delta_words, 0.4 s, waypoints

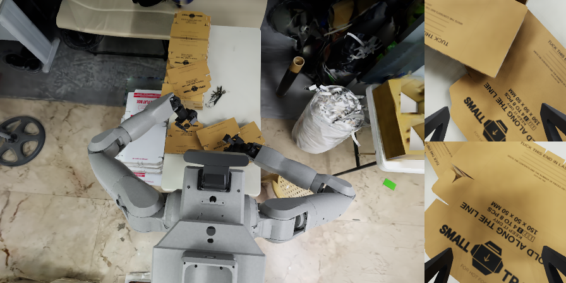R 107 1341 390, -51 79 34, 54 -1 84, 89. L -111 1351 523, 40 85 -35, -66 1 -75, 89. Camera 1470, 1 95 30, 100 -1 0

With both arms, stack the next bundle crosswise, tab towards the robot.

R right 92 down 7 near 3 tipnear 2 ccw 7 tipright 4 open 1 L right 49 near 18 tipnear 1 ccw 5 open 1
